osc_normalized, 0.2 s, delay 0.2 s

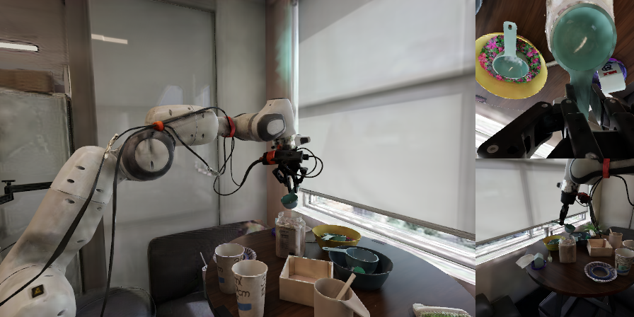R 748 148 239, 29 9 -95, -52 85 -8, 22. Camera 161 -556 423, 45 89 -7, 89 -45 -1

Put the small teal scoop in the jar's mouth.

[-0.003, -0.003, -0.075, 0.000, 0.000, 0.000, 0.99]
